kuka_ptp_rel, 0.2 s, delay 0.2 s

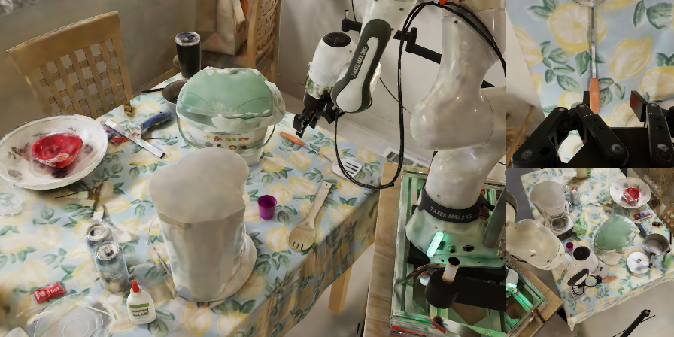R joints -62 30 9 -137 -48 180 23, 376 -361 87, 19 -13 -97, 49 87 -2, 55. Camera 198 908 1058, 20 -72 -66, -96 -26 0

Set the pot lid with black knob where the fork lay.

PTP_REL {A1 -4.41, A2 4.00, A3 6.06, A4 6.05, A5 2.41, A6 -6.14, A7 -10.65}
GRIP(55.0)
